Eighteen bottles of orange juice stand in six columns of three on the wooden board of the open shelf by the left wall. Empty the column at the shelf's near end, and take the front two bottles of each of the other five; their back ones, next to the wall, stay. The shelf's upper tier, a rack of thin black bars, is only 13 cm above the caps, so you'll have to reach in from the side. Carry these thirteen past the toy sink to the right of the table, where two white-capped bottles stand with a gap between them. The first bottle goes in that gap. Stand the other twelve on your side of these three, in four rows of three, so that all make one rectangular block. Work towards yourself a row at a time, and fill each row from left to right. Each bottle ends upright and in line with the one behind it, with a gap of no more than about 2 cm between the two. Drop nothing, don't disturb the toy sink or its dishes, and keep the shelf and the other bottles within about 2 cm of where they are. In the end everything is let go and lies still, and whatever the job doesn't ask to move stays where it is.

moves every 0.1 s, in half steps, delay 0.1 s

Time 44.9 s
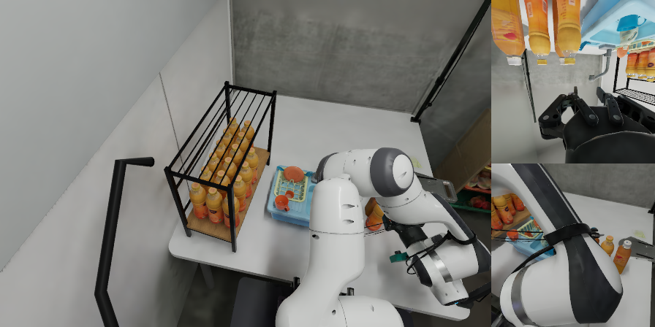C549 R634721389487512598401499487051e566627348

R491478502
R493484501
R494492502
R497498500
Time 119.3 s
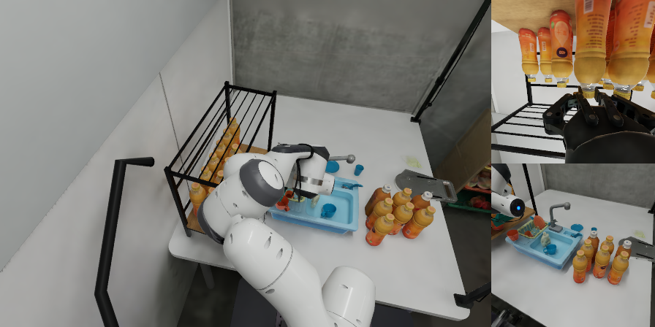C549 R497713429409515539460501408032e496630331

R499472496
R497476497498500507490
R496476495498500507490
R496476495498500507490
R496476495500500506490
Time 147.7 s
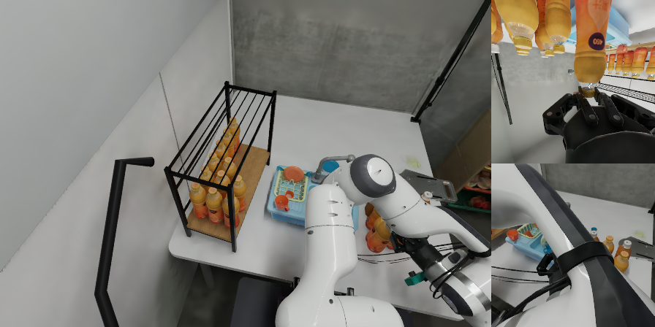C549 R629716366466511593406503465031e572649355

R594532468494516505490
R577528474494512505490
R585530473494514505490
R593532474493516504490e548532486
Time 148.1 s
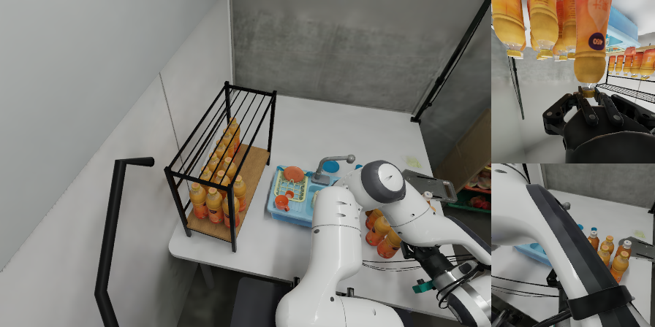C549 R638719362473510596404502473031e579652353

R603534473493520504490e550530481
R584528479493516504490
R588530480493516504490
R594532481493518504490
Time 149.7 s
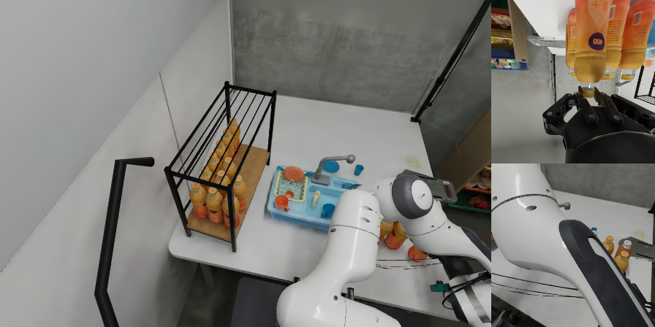C549 R674734369505512599400501505031e590653348

R525518542497508503490
R523518530496506501490
R520520520496506501490e509488492
R517522514496506501490e512488490
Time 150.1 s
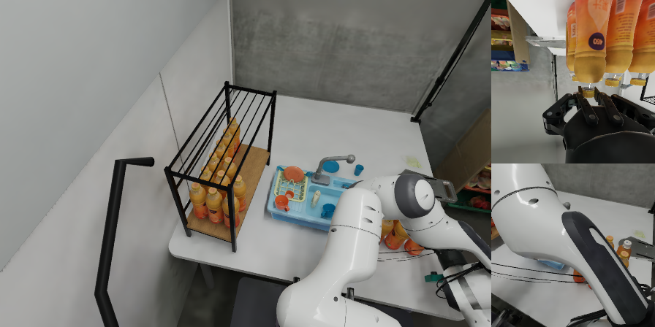C549 R675736376506512599400500507031e589651348

R517520511497506500490
R518520506
R518520500
R520524496
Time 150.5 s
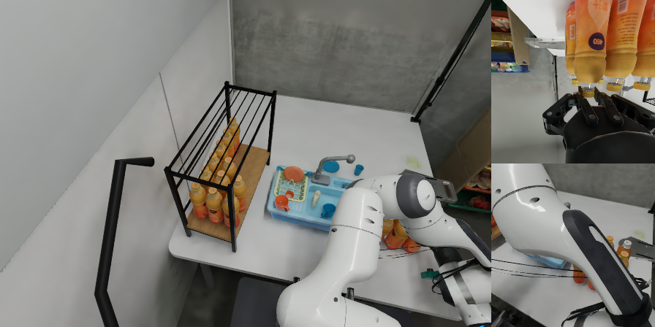C549 R675738379507512599400499507031e589650348

R520520493e523496483
R520516493e521494485
R519512492
R518510490
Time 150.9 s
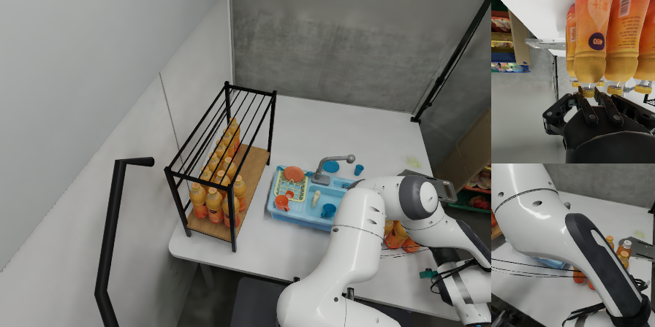C549 R675739379508511599400500508031e590650347

R515510490
R514512491
R512508492
R508508494
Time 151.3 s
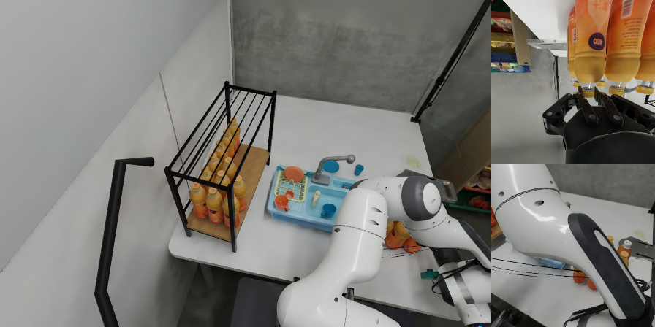C549 R677740378509512599400500509031e591649346

R505508496
R500508497
R497508500
R497508500
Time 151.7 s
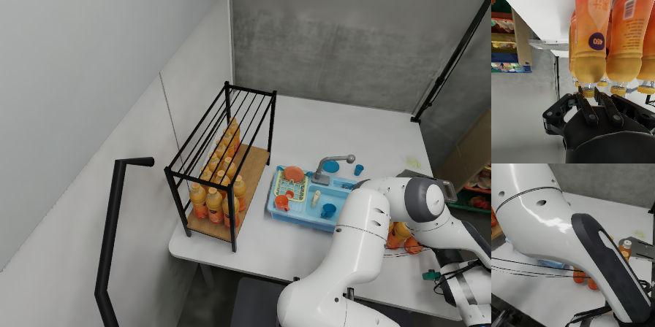C549 R677740378509512599400500509031e592649345

R497508500
R497506500
R497506500
R497506500
R497506500
R497506500
R497506500
R497506500
R497506500
R497506500
R497506500
R497506500
R497506500
R499506498498500501520
R499506498498500501520
R499506498498500501520
R497504500500498500514
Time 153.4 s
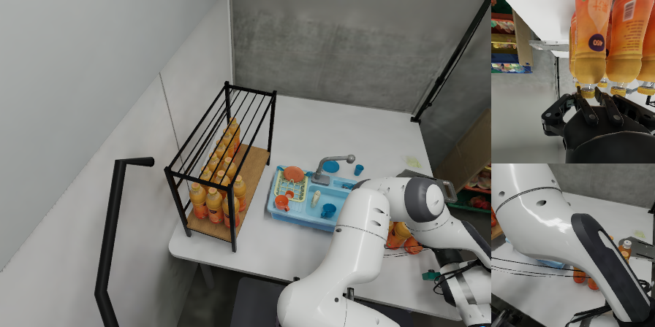C549 R677741378510513599400500510049e592649346

R499498498500498500505
hold
hold
hold
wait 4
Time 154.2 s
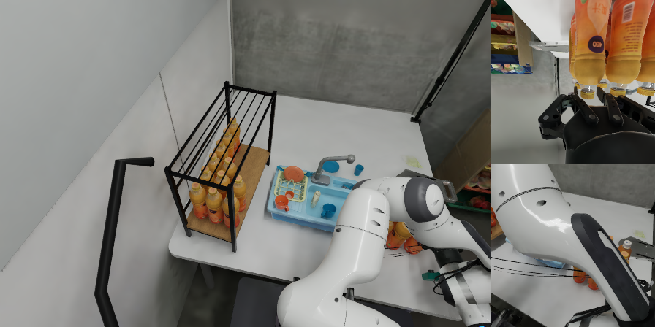C549 R677741378509514599400500510052e592649346

R497474484503500500500
R497450466503502500500
R489436459503508500500
R481426459504512502500
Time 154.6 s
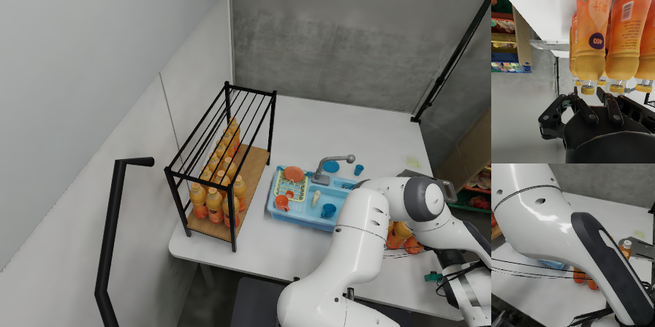C549 R678736373510514599400502510052e591647346

R456430472505516503500
R440438485507518505500
R442452494507516505500
R446464498507514502500
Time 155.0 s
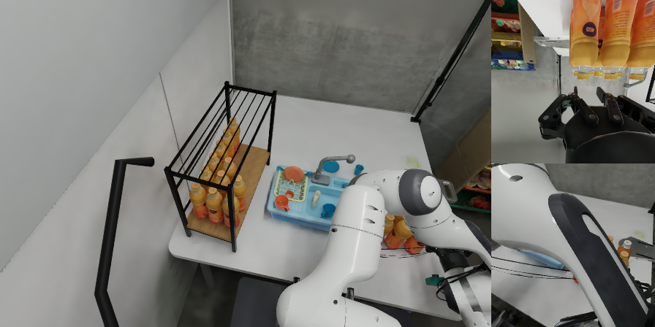C549 R672730370514513598401500514052e587641346

R456472498506514500500
R465478496504514499500e476442487
R472480498506514498500e481446484
R479480500506514498500
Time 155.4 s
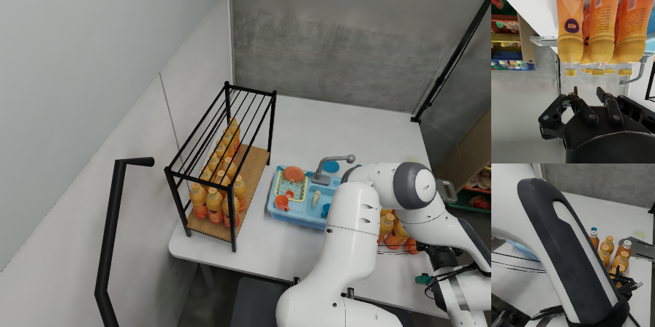C549 R664729370516512598401500516052e582636347

R484484503504514499500
R485486504504514499500
R488486505503512497500
R488488505503512497500
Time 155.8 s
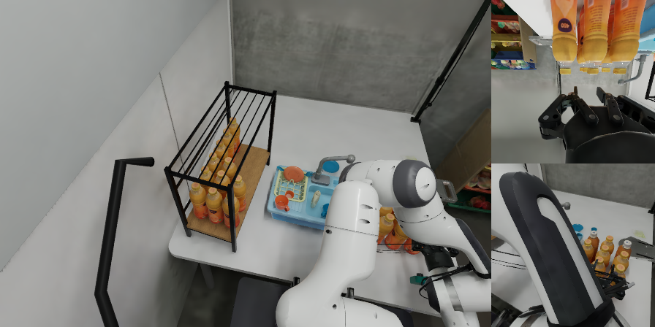C549 R661728370517512598402499517052e580633347

R494488505503512497500
R501488504503512497500
R505490506503512497500
R508490506503510497500
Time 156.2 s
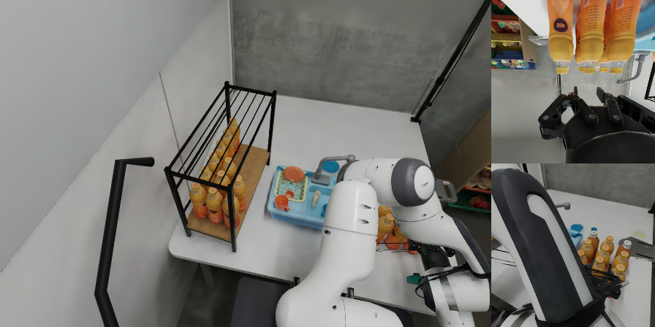C549 R659728369518512598402500518052e579632347

R510490505503510497500
R507490505504508499500
R504492502503506500500
R503494500
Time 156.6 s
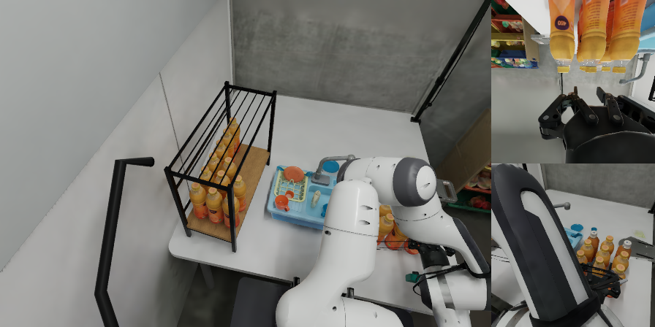C549 R660727370522510597402500522052e578630346

R503498497
hold
hold
R502504499
